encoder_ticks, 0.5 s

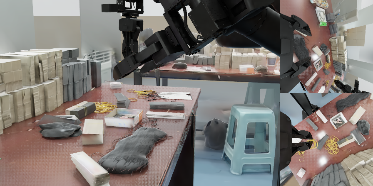R joints -93 -28 92 -90 -123 81 -34, 404 -82 171, 3 5 -100, 84 -54 -1, 7. L joints 32 7 59 -140 1 44 -78, 270 429 208, 75 -36 -56, -41 -91 3, 92. Camera 46 1201 354, 23 -95 -23, -97 -24 0
993,1733,3093,1023,647,2968,1661,7,2414,2130,2724,458,2065,2550,1161,92

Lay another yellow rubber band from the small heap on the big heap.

979,1959,3142,1302,985,2936,2037,1,2414,2130,2724,458,2065,2550,1161,92
